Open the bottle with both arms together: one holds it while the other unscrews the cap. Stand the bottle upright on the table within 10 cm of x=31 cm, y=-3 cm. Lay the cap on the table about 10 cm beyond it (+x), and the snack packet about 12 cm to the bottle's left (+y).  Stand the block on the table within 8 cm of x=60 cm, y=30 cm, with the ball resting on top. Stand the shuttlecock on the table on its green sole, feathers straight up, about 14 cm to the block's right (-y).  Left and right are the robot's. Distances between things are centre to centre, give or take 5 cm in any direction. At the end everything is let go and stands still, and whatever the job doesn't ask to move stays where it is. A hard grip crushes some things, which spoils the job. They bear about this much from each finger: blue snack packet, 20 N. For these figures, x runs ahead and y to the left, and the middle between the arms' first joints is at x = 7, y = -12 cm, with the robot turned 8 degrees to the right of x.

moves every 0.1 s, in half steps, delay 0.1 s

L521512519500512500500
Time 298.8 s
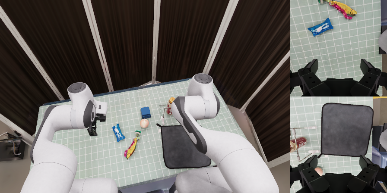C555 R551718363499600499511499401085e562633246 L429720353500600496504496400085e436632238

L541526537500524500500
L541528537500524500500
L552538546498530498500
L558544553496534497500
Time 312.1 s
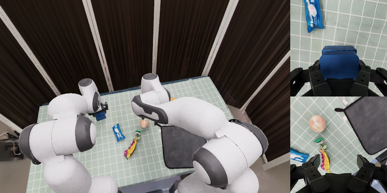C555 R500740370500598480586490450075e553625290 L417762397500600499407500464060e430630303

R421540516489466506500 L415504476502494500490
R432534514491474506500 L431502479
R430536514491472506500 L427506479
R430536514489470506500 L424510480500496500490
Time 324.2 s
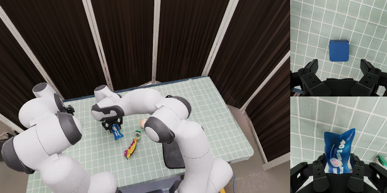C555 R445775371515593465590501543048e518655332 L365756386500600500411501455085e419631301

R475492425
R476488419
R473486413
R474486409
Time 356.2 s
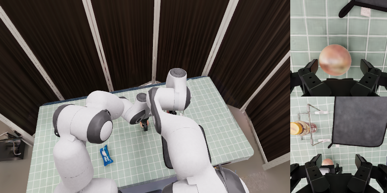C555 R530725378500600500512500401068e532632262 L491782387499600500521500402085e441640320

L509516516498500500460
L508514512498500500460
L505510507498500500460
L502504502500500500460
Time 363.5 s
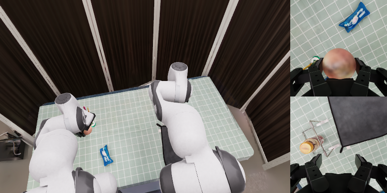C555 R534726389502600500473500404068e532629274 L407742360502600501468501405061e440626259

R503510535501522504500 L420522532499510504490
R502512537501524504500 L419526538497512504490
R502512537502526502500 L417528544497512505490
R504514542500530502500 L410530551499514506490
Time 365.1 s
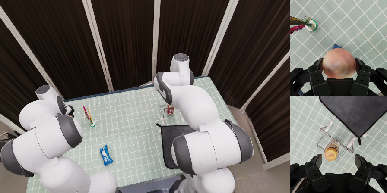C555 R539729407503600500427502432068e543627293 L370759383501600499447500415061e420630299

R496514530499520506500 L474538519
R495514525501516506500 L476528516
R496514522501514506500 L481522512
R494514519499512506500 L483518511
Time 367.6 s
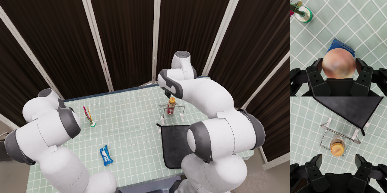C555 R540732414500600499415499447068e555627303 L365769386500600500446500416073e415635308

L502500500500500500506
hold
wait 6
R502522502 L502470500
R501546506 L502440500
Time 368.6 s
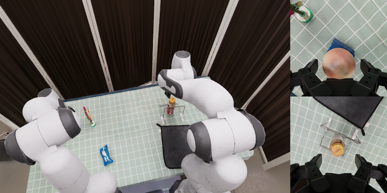C555 R540732414500600499416500446068e555627303 L365769386500600500446500416085e416634308

R497552505 L502434498
R487566503499502506500 L506410493
R483572505498502510500 L507398487
R484576507496500511500 L505388485
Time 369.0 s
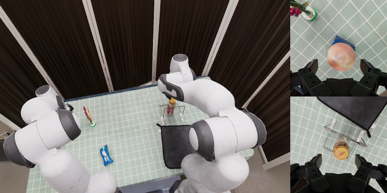C555 R542737415506600502416505447068e557627305 L364762388500600501446501416085e417633305

R485562505496500511500 L506412483
R485556505495502513500 L504418480
R487550505496502511500 L504422480
R489538506496502509500 L502442480
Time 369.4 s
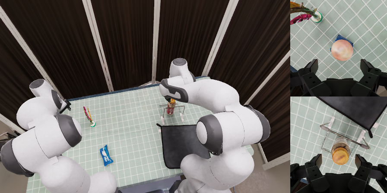C555 R541744415504600501416504446068e563629309 L365749388501600502446503416085e420630299

R487534503496502507500 L502458480
R487530503496502507500 L500474480493500503500
R487524503498500508500 L500486480493500503500
R489522504498500508500 L500488480493500503500
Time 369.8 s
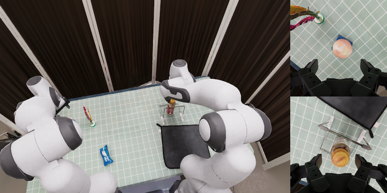C555 R541746415503600501416503446068e565630311 L365744388501600503446503416085e421629296

R491520502496502507500 L500488480493500503500
R491520502496502507500 L499488484
R491520502496502507500 L500488488
R491520502496500507500 L501492494
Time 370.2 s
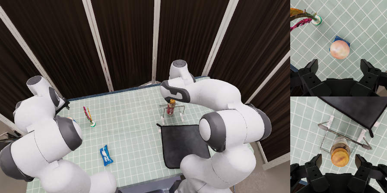C555 R541747415503600501416503446068e565630311 L365744387501600500445501417085e421629296

R491518502497500505460 L503496496
R493512503499500506460
R495504503499502504460 L500504498
R497498504500500500460 L500506498
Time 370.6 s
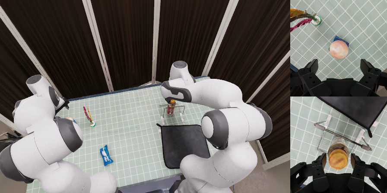C555 R540750415500600500415500447043e568631313 L365742386500600500446500416085e422628294

R500494502500500498464 L500504498
R500494502500500498464 L500504498
R502494502500500498464 L500504498
R502494500
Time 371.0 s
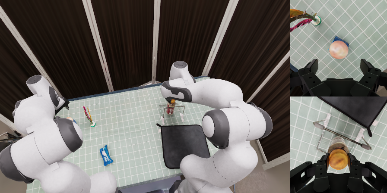C555 R540750415500600500415500447036e568631314 L365742386500600500446500416085e422628294

R502494500
R502494500
R502494500
R503476505
R503462507
R503460507
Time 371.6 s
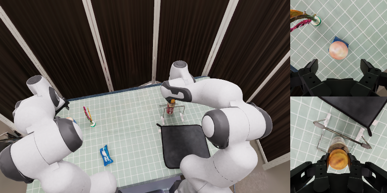C555 R540749416500600500415500447036e568631314 L365743386500600499446500416085e422628294

R500456502
R498458498
R495458493
R498460489
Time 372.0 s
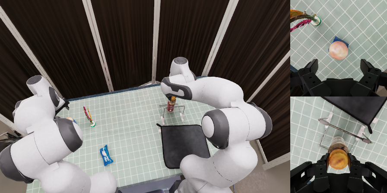C555 R540745418500600500415500448036e568631313 L365743386500600499446500416085e422628294

R498464489
R500466490
R500466490
R500470490
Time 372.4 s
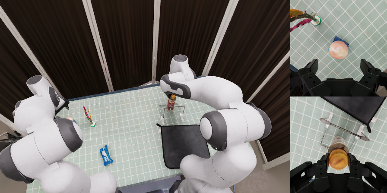C555 R540741419501600500414501448036e566630312 L365743386500600500446500416085e422628294

R500474488
R499480485
R499484485
R499486485
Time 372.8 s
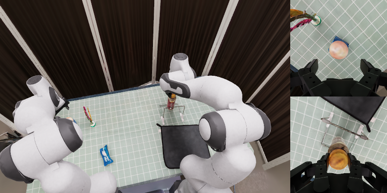C555 R540739419501600500414501448036e565630311 L365743386500600500446500416085e422628294

R501488486
R501488486
R502488488
R504492491
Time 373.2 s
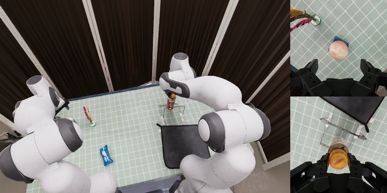C555 R539738419500600500415500447036e564629310 L365743386500600500446500416085e422628294

R506498491
R506504493
R503506496
R500506500
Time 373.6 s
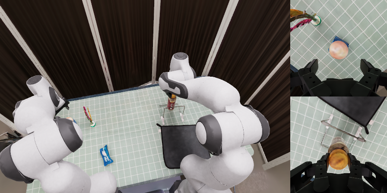C555 R539737417501600500415501447036e562629308 L365743386500600500446500416085e422628294

R497502504
R497500505
R496500507
R496500507
R497500505
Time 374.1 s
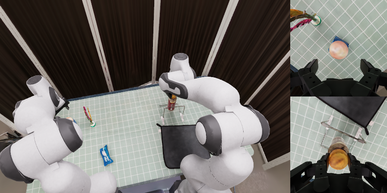C555 R540738417501600499415501447036e562628308 L365743386500600500446500416085e422628294

R497502505
R497502504
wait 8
R469502502500498502490
R438500501500496502490
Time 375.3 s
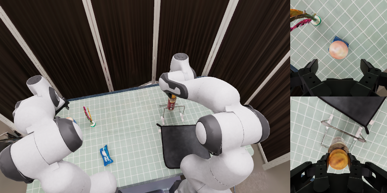C555 R540738417501600500415501447036e562629309 L365743386500600500446500416085e422628294

R433500500
R418498501500496500490
R414496502500496498490
R409496506501496496490
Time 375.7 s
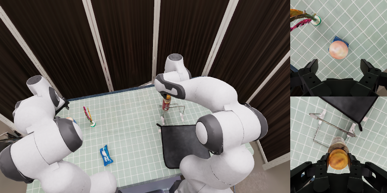C555 R529738417499600500417499444036e562629310 L365743386500600500446500416085e422628294

R433498507
R432498504499498496490
R432500502499498496490
R422498500497496495490
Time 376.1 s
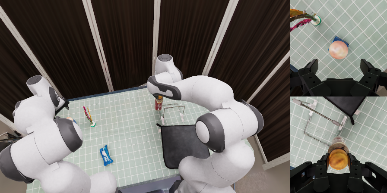C555 R517738416498600501419499441036e562630313 L365743386500600500446500416085e422628294

R441498500
R438498493 L518500492499498494500
R437498489499498496490 L535498481497494487500
R428498483499496494490 L553496470496490481500
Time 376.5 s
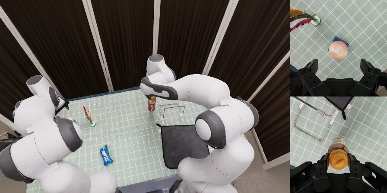C555 R505738415497600500421498438036e562632317 L365743385500600500446500416085e422628294

R446498487500498492490 L550494474496492481500
R445498480500498492490 L564488468495490476500
R442498474500498492490 L575486463494488472500
R435498468500496492490 L589486457492486468500
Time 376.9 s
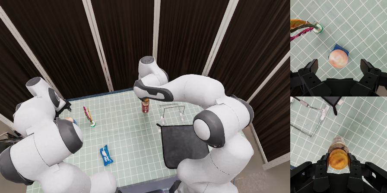C555 R494738412497600500424498436036e560633319 L371744382508600497450502414085e422628293

R452498476500498492490 L570486466495488474500
R451496469502498492490 L573486464495488474500
R451496461502498492490 L580486461496486473500
R445496452501498494490 L591486456492484468500
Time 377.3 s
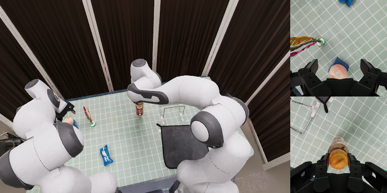C555 R484738406497600499426498433036e557633319 L380743377520598495455505411085e424627290

R459496461502500492490 L572486466495488474500
R460496449502498492490 L573486464495486474500
R460498439502498492490 L577484463494484472500
R456498426502498492490 L587484457492482468500
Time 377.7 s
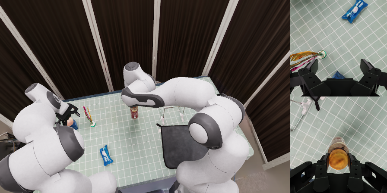C555 R476738400497600499428497431036e555633319 L389743371532594493460507408085e425626287

R470496439502500492490 L569484465495486474500
R475494434504500493490 L569486465495486474500
R481492427506500493490 L573484462494484472500
R479490416506500493490 L585484456492482468500
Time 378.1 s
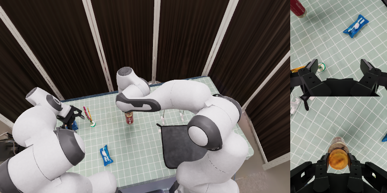C555 R468739391497600497431495428036e553632317 L398743366543590492466508406085e427625284

R491492435508500491490 L566484467495486474500
R498492430510498490490 L568488467495484474500
R503494425510498490490 L572492466494484470500
R503494415510496492490 L581494462493482466500
